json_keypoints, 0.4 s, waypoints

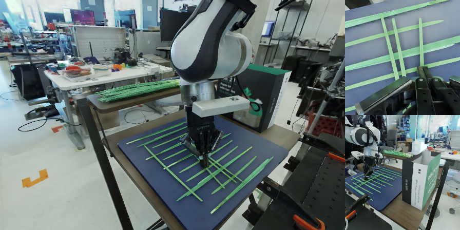R 509 131 28, -36 8 -93, 22 98 0, 5. Camera 290 437 361, 68 -57 -46, -62 -78 4
{"arm": {"points": [553.0, 121.7, 139.8, 506.7, 119.1, 28.4, 512.1, 143.3, 28.3]}}

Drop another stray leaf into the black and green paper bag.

{"arm": {"points": [552.0, 56.7, 276.9, 523.5, 49.9, 160.1, 527.4, 69.5, 159.7]}}
